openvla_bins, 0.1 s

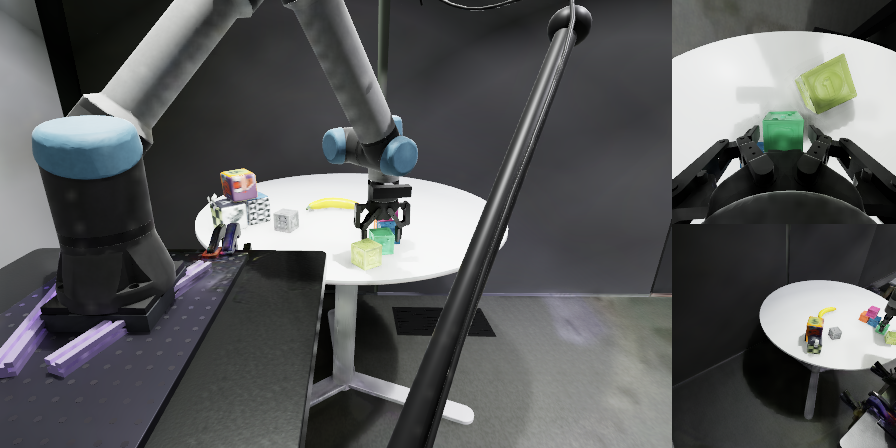R 115 37 1024, 0 94 35, -99 5 -14, 76. Camera 436, 0 -93 -36

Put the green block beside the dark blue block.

128 128 128 128 128 128 229
